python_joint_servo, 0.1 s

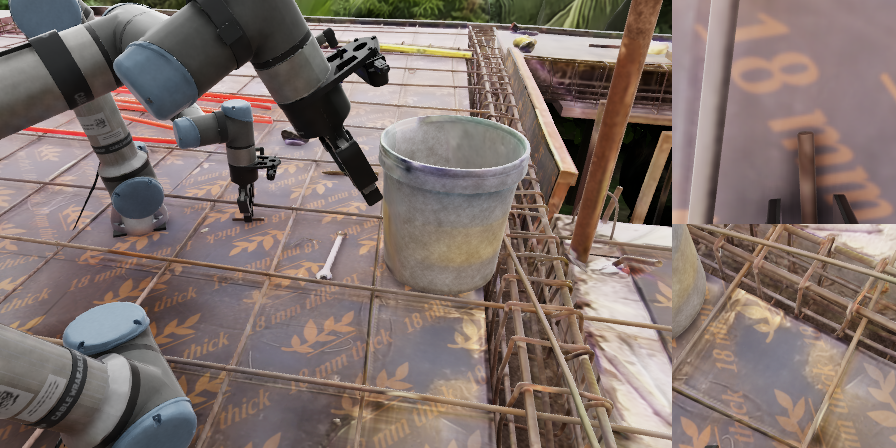R joints -73 -54 -112 -77 83 16, 377 -402 416, 48 1 -88, 0 -100 -1, 88. L joints -81 -79 -151 -40 90 27, 292 257 17, 0 0 -100, -31 -95 0, 29. Camera 156 -966 728, 26 81 -52, 95 -31 0
right.servo_j([-1.268, -0.941, -1.957, -1.336, 1.441, 0.272])
right.gripper.move(0.088)
left.servo_j([-1.413, -1.381, -2.628, -0.702, 1.574, 0.471])
left.gripper.move(0.029)

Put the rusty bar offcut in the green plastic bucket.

left.servo_j([-1.416, -1.388, -2.631, -0.693, 1.574, 0.469])
left.gripper.move(0.000)
